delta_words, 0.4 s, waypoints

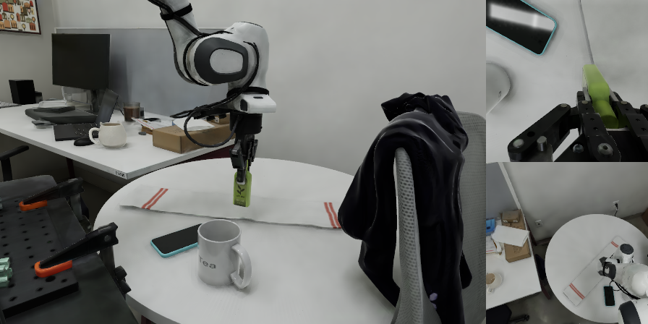R 15 277 698, 0 100 -3, 37 3 93, 19. Camera 404, 2 32 95, 100 -5 0

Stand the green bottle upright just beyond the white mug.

R right 32 down 7 near 108 tipaway 2 ccw 1 close 19
